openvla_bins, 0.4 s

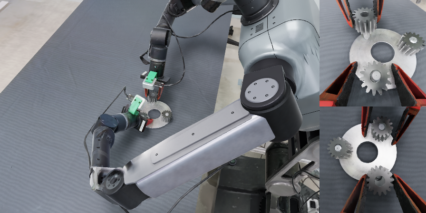R -24 -49 1050, -14 89 44, -94 -27 23, 42. L -60 40 1026, 50 -10 86, 79 46 -40, 57. Camera 829, 0 -64 -77

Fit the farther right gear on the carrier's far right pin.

127 129 130 128 128 128 53 128 128 128 128 128 128 157
